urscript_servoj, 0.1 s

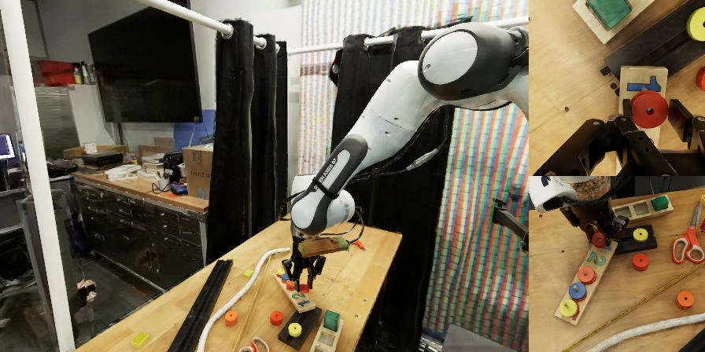R joints -25 31 17 -123 -8 149 20, 549 -64 81, -5 8 -100, 40 92 6, 35. Camera 138 476 597, 70 -67 -24, -69 -72 -3
servoj([-0.4390, 0.5355, 0.2903, -2.1426, -0.1382, 2.6072, 0.3416])
rq_move(144)

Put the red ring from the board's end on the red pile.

servoj([-0.4581, 0.5186, 0.3068, -2.1570, -0.1139, 2.5827, 0.3281])
rq_move(255)
